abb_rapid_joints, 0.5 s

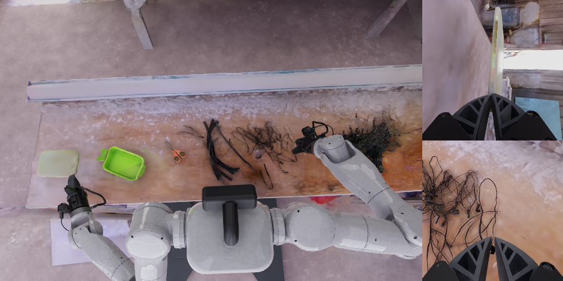R joints 9 11 -37 -120 70 38 2, 342 -336 78, 45 21 -87, 44 -90 1, 5. L joints 132 -82 -144 -100 -123 26 2, 225 609 96, 88 41 -25, 22 10 97, 8. Camera -10 32 1239, 31 0 -95, -4 -100 -2
T_ROB_R: MoveAbsJ [8.7,11.2,-36.8,-120.5,69.9,38.3,2.4], vmax, fine, tool0;
T_ROB_R: g_MoveTo 4.7;
T_ROB_L: MoveAbsJ [131.9,-82.2,-143.7,-99.9,-123.1,25.7,2.3], vmax, fine, tool0;
T_ROB_L: g_MoveTo 8.2;

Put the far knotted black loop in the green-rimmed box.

T_ROB_R: MoveAbsJ [9.2,12.1,-35.8,-121.1,69.7,39.1,2.9], vmax, fine, tool0;
T_ROB_R: g_MoveTo 0.0;
T_ROB_L: g_MoveTo 0.0;
